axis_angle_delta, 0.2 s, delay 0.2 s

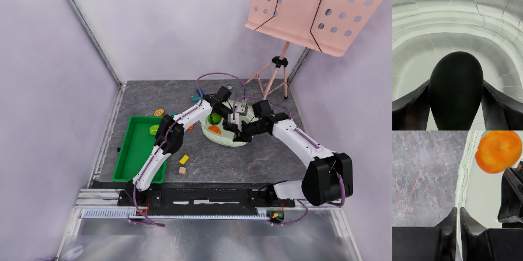R 254 -142 126, 8 73 -68, 99 -13 -2, 4. L 347 -177 83, -30 -81 -51, -95 32 6, 56. Camera -111 13 855, 49 3 -87, 1 -100 -3

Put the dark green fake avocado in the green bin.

right position: 0.0 0.0 0.0; rotation: -0.40 0.23 -0.89 0.1; gripper: 0.0
left position: 0.7 5.8 8.0; rotation: 0.56 -0.10 0.82 6.3; gripper: 5.0
